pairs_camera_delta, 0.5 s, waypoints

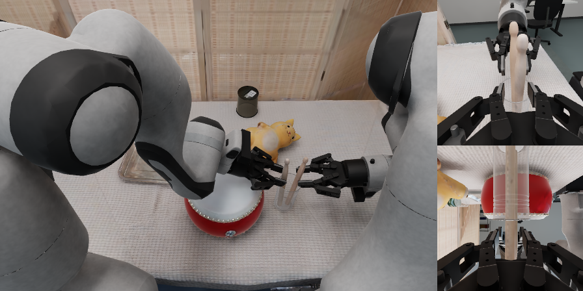R 238 87 766, -97 10 22, -7 75 -65, 36. L 169 83 768, 92 31 26, -7 75 -65, 36. Camera 804, -2 -65 -76

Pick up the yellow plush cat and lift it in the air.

R: position x=-1 y=-1 z=-2 rotation rx=+0.1 ry=-0.1 rz=-0.1 grip=+1 | L: position x=-1 y=-1 z=-3 rotation rx=+0.2 ry=+0.1 rz=+0.0 grip=+1
